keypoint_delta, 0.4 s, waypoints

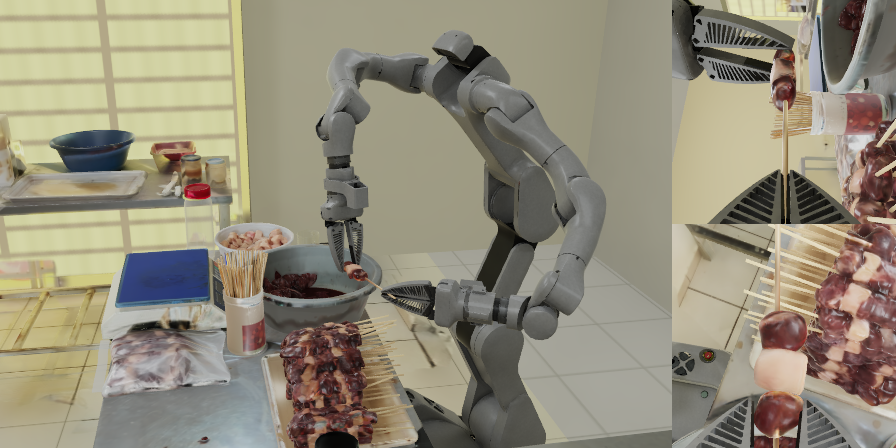R 30 674 1556, 9 98 -18, -87 -1 -49, 33. L 116 680 1410, -94 1 35, 1 100 0, 2. Camera 905, 0 34 94, 100 0 0

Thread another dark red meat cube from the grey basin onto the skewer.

R501501502513500505491501494 L500500498500497503500506503
